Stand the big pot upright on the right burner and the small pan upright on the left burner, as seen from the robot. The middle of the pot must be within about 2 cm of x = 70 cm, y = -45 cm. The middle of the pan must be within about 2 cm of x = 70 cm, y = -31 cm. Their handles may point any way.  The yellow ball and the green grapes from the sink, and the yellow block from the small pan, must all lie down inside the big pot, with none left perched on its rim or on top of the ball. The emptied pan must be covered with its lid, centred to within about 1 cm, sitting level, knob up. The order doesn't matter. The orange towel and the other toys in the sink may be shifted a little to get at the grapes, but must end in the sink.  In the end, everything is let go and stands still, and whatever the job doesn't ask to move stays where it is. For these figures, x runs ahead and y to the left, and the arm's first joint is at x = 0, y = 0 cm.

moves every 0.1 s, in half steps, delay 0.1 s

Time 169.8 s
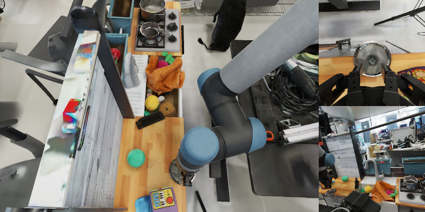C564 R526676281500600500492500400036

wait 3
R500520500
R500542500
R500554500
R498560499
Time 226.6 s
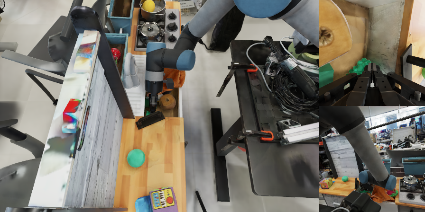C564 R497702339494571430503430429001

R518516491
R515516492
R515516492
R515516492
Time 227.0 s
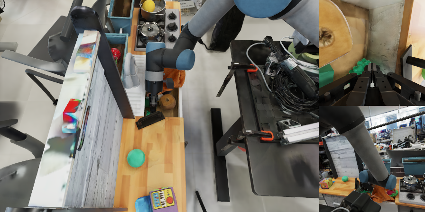C564 R497702339495571430503430429001

R515516492
R515516492
R515516492
R515516492
R515516492
R515516492
R516514495501496498499
R518512495503494499499
R520512498502490501499
R521510498504490501499
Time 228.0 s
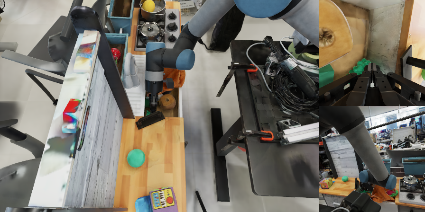C564 R497702339495571430504430429001

R520510498502492501499
R516508497503494499499
R513508498
R509508497
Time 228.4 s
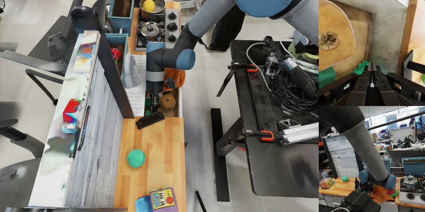C564 R499703340497572430507431428001

R508506496
R508506496
R506506495
R506506495
R506506495
R506506495
R506506495
R506506495
R506506495
R506506495
R508502496
R508500496
R507496498
R507492498500498500499
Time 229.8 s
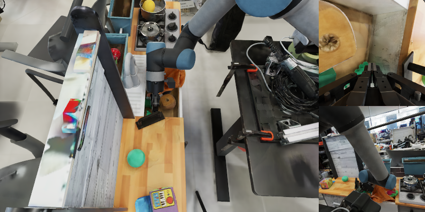C564 R499703340498572431507431428001

R506486500505494506499
R506480502508490513499
R507474504512488516499
R505472504515486519499
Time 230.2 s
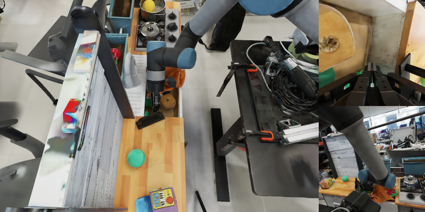C564 R500701340498573432510432427001

R504478501512490514499
R502484501509492511499
R503492499505496506499
R501496498
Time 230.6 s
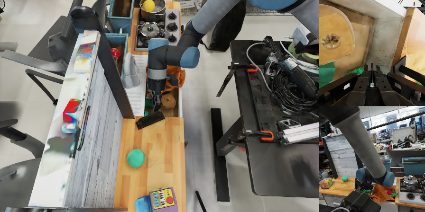C564 R501699341496576435517437424001

R501498496
hold
hold
hold
hold
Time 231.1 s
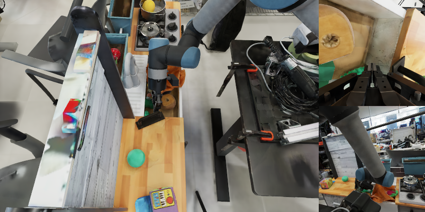C564 R501698341496576436518437424001

hold
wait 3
R486502504494512513499
R470502507488524526499
R460504506483534534499
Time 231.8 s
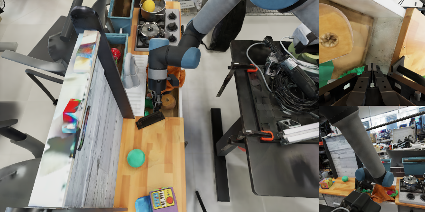C564 R500698340494576435518437424001

R455508503481538540499
R457512497481538540499
R459514489484536539499
R469518486487528527499
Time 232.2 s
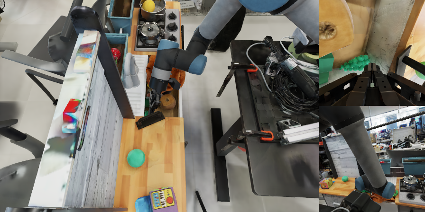C564 R494698341472569433518435426001

R476520484492520520499
R484520484494512511499
R490522484496506505499
R493522487
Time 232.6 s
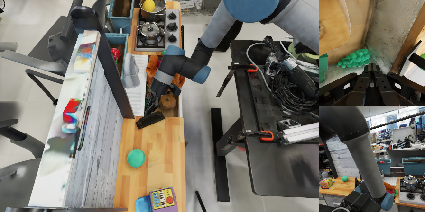C564 R490700339459563434517434427001

R497522491
R500518494
R501516496
R505514497
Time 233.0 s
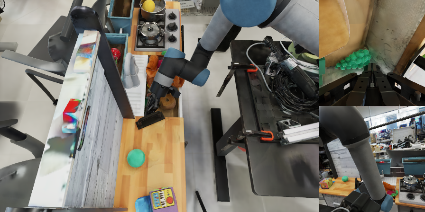C564 R490701338458562434517434427001

R509514497499500496499
R514514496497498491499
R520514498497496484499
R524512497496494474499
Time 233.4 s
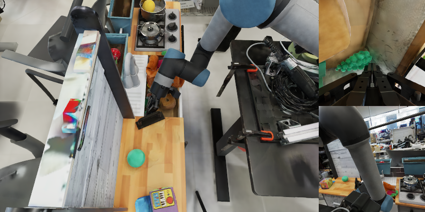C564 R490702338459562433517433427001

R527510500497492463499
R530510503497488455499
R534508504500484448499
R538508506503480451499
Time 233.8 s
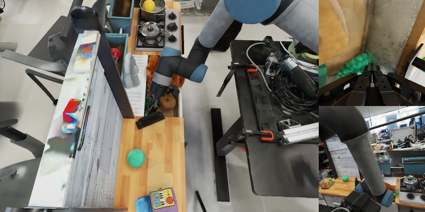C564 R492702338469566431510430429001

R540508506506474456499
R542508507508470467499
R544508507510466476499
R543510509511464493499
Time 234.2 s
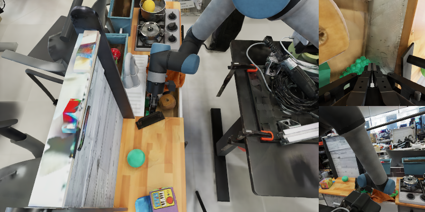C564 R496702338488571430505430428001

R543510509511462506499
R541510509512462514499
R541512511512462521499
R534512506509472518499
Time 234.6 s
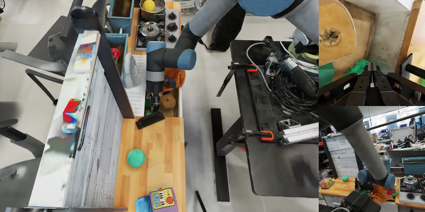C564 R499702340497574433517434427001

R526512504507480511499
R518510502505488506499
R512508502501494503499
R508506500
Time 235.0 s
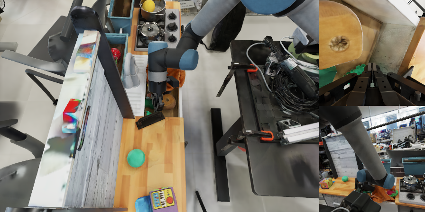C564 R502703340499576435528438427001

R506504500
R504504501
hold
hold
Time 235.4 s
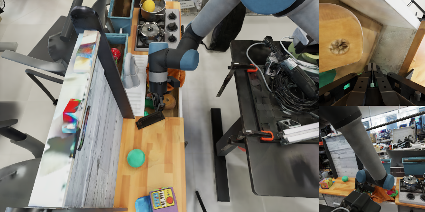C564 R503703340499576435530438427001

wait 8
R494490506
R488482511
R476478509495518503499
R464476508490534505499
